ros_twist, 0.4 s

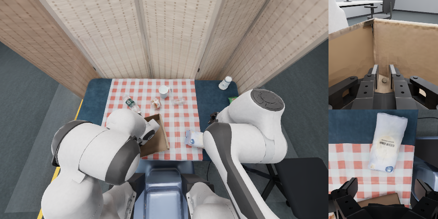R 332 -252 319, -1 1 -100, -100 1 1, 85. L 218 263 36, -66 68 -31, 72 69 0, 17. Camera 207 -21 873, 40 1 -91, 1 -100 -1

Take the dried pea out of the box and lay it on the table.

right_twist: {linear: {x: 0.000, y: 0.000, z: 0.000}, angular: {x: 0.00, y: 0.00, z: 0.00}}
right_gripper: {position: 0.085}
left_twist: {linear: {x: 0.000, y: -0.001, z: -0.028}, angular: {x: 0.00, y: -0.01, z: -0.01}}
left_gripper: {position: 0.017}
